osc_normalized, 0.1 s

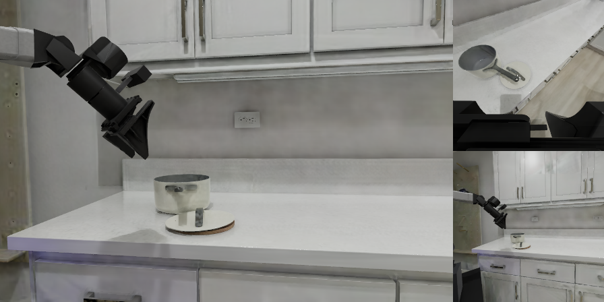R 342 -5 226, 74 -1 -67, -1 -100 1, 73. Camera 77 -652 270, 63 78 -6, 78 -63 -1

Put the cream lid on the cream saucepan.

[0.035, -0.008, -0.029, -0.002, -0.009, 0.048, -0.23]
